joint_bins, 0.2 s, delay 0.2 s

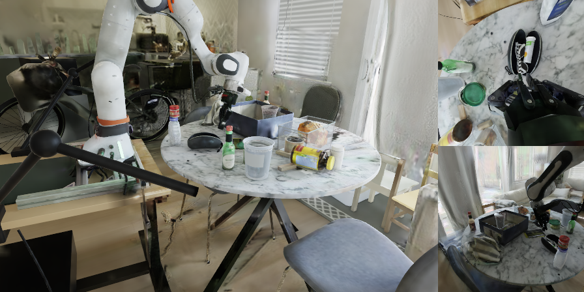R joints -4 18 2 -123 -10 120 15, 469 -45 98, -36 -12 -92, 16 97 -19, 15. Camera -73 -1214 498, 39 85 -36, 91 -41 0

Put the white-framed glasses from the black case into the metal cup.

128 143 128 145 130 109 128 45
